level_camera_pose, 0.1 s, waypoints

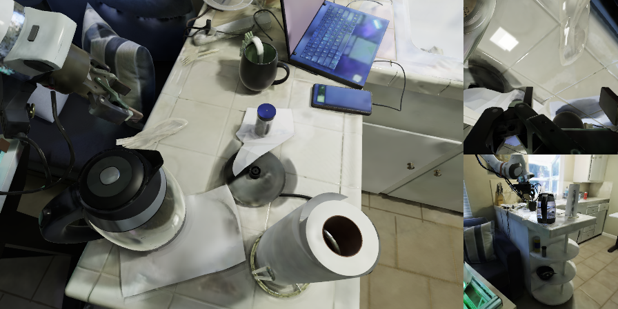R -192 395 312, 43 88 20, -47 4 88, 71. Camera 876, 1 89 45, 100 -1 0
R452599328543588520453504588071

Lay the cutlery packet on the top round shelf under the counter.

R448611330545587521452503587072
